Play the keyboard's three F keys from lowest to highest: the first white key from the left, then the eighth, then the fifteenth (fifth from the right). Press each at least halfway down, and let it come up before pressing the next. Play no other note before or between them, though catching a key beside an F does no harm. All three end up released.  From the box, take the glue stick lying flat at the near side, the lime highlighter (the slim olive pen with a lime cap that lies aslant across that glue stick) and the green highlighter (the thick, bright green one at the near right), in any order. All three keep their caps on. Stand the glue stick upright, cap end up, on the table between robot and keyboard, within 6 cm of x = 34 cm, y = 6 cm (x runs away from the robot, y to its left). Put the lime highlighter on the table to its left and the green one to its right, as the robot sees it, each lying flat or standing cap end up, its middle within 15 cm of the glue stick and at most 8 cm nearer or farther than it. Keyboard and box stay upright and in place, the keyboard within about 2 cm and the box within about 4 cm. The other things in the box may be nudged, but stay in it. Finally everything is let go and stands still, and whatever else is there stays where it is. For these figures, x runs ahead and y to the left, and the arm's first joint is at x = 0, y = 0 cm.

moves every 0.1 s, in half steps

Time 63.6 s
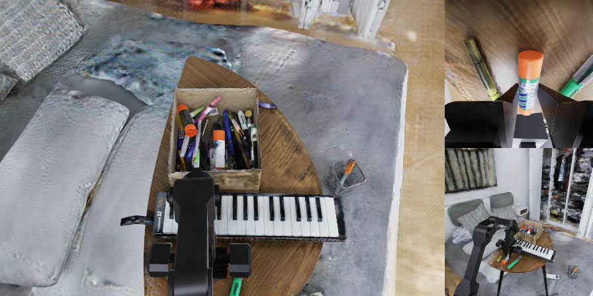C556 R488700299500596473600500499020

R500500500500500500480
R501500497500500500480
R500500500500500500480
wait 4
R500482500509500500490
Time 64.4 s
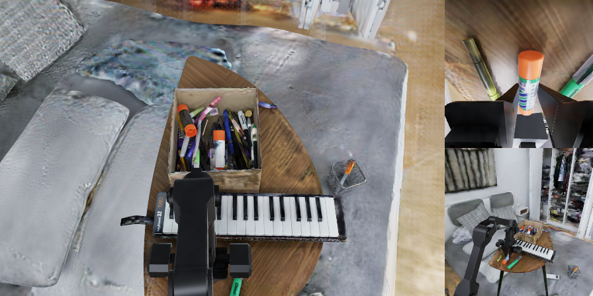C556 R488700299500596474600500499020

R500466500520498499490
R501458502538498501490
R500460504552498502490
R500462504561498502490
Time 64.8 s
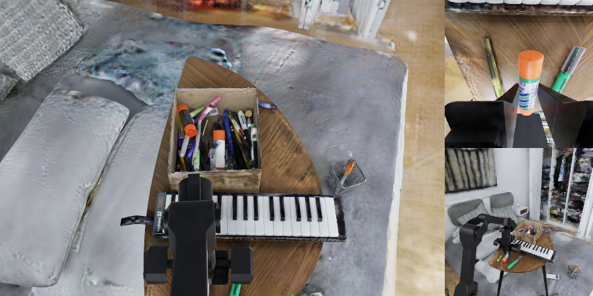C556 R488693300499600496600501500020

R499466503565498502490
R501470502567498501490
R500472504568498503490
R501482502567498501490
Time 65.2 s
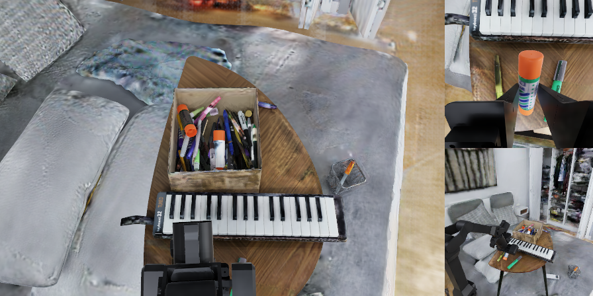C556 R488687301498589546600501502020

R501490502567498501490
R498494501565498502490
R499492503568498503490
R502500499565498502490
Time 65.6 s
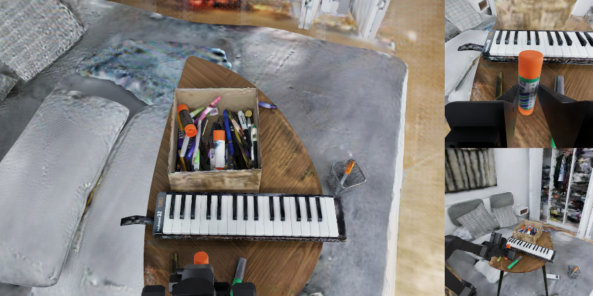C556 R488687302497563578600501503020

R501506497563498501490
R500516496549498501490
R498522496538498501490
R499522498518498500490
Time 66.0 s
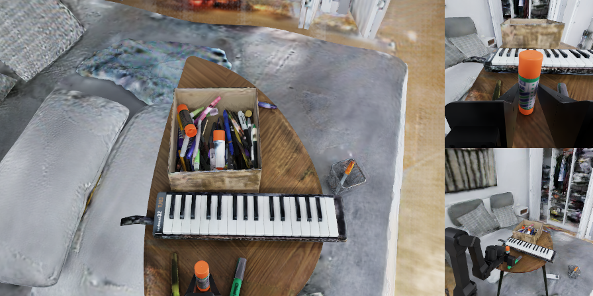C556 R488689303495529596600500505020

R499516498506500499490
R499514498
R499508498
R499504498
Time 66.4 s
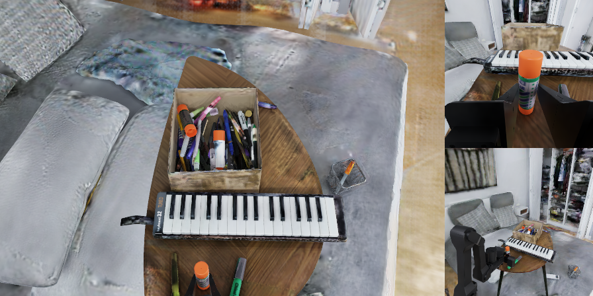C556 R488690303495527596600500505020

R499504498
R501506497
R501506497
R500506496
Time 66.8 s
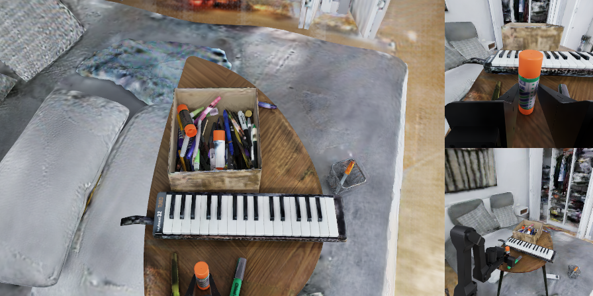C556 R488690303495527596600500505020

R499504498
R499504498
R501506497498500501532
R501504497498500501532
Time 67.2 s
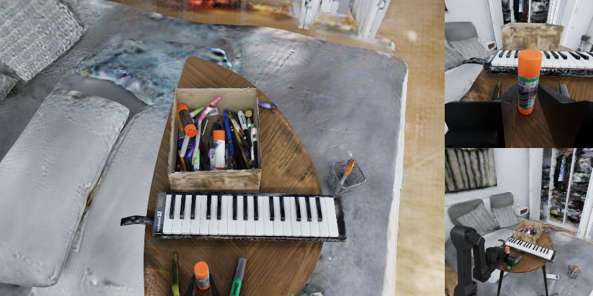C556 R488690303496528596600500505033

R498506496497498499529
R498500501500498500508
hold
hold
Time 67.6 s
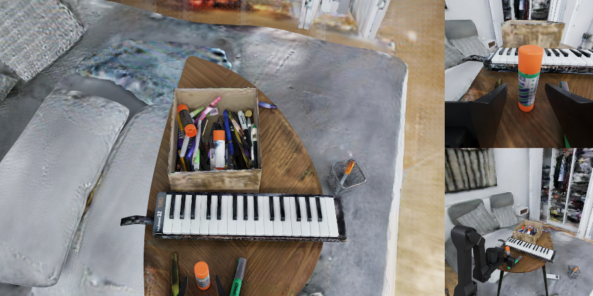C556 R488691302495529596600500505052

hold
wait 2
R499474494
R498452487
R498426481
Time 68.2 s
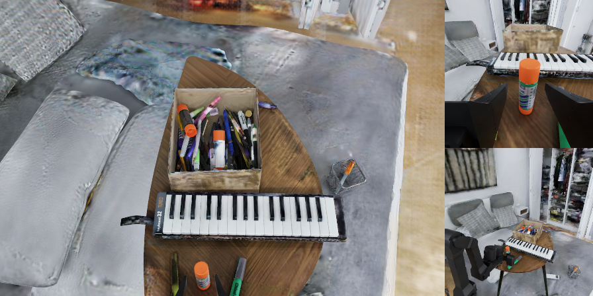C556 R488684301495528596600500506052

R498414477
R498418477
R499426479502502499500
R498458487
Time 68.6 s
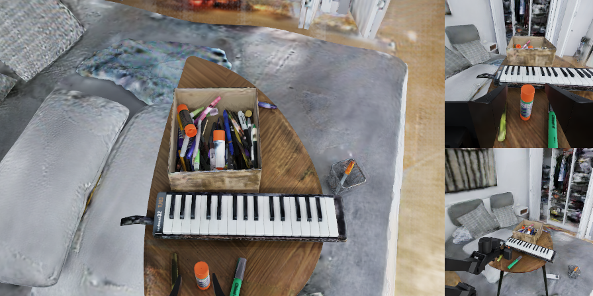C556 R487670297495528596600499505052

R500486496
hold
hold
hold
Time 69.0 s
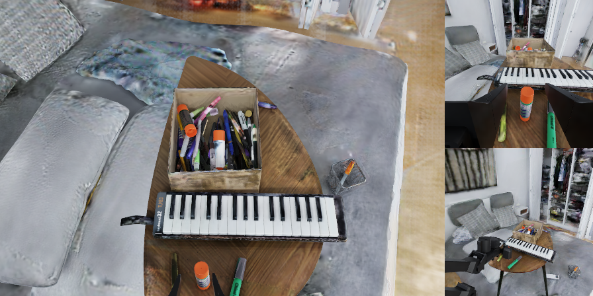C556 R487669297495528596600499505052

hold
hold
hold
hold
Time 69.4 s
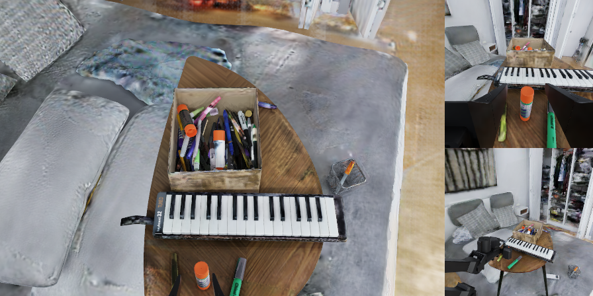C556 R487669297495528596600499505052

hold
hold
hold
hold
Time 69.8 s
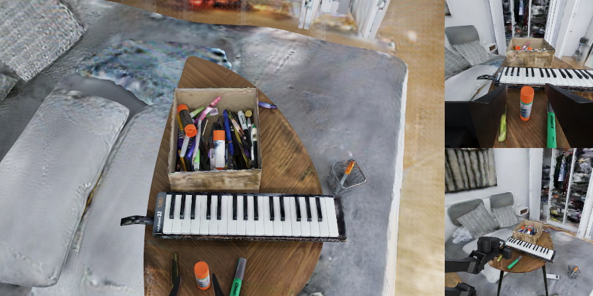C556 R487669297495528596600499505052

hold
hold
hold
hold
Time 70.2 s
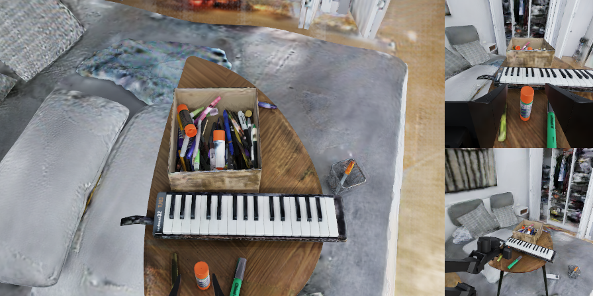C556 R487669297495528596600499505052

done
